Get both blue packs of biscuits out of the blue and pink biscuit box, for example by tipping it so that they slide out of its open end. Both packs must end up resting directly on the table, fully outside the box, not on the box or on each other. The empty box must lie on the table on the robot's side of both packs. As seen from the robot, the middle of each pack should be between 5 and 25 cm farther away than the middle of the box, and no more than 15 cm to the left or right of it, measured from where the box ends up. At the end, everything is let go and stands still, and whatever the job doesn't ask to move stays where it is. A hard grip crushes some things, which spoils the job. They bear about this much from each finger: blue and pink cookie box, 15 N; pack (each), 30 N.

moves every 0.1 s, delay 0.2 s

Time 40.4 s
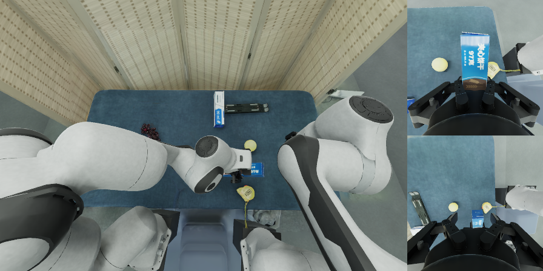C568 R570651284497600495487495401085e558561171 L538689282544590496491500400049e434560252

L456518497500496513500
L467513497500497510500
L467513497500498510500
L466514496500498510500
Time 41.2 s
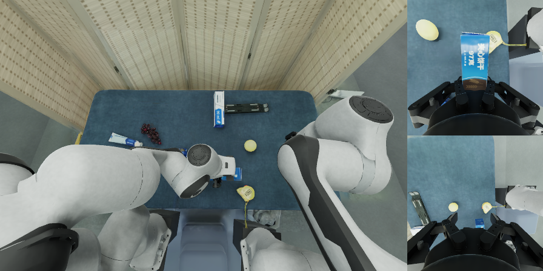C568 R570651284497600495487495401085e558561171 L515700279524597498495500400049e436556241

L470511498501498509500
L470511498501498509500
L469512498501498510500
L467513498501498510500
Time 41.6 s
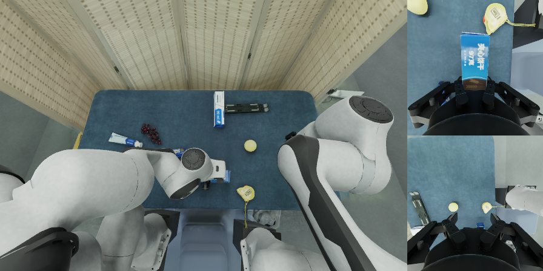C568 R570651284497600495487495401085e558561171 L503705278514599499497499400049e436556238

L474510500501498508500
L479510501501498507500
L483509502501499506500
L486509502502499506500
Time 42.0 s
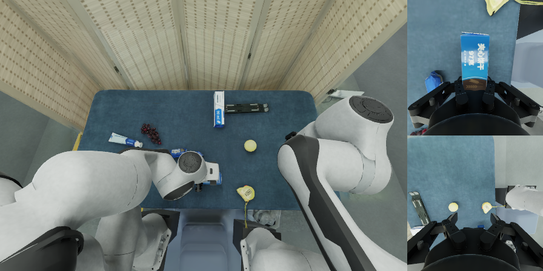C568 R570651284497600495487495401085e558561171 L493709276506600498498499400049e438555237

L487509503502499505500
L491506505502499504500
L496506506502499502500
L500506506
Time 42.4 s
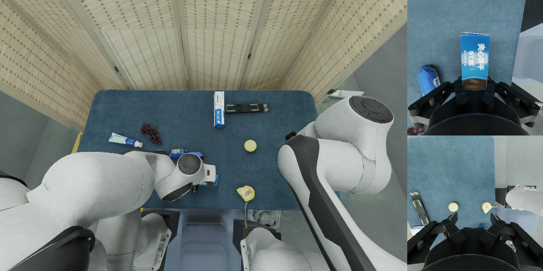C568 R570651284497600495487495401085e558561171 L488712275501600498498498400049e441556237

L502507506
L502508505
L502508506503502501500
L502507506503502501500
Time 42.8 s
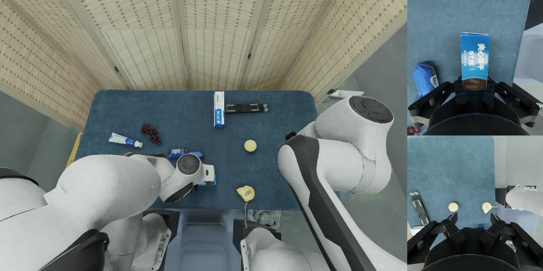C568 R570651284497600495487495401085e558561171 L487714275500600497501497400049e446556236

L502505506503502502500
L504502506502502502500
L505500508
L508498508
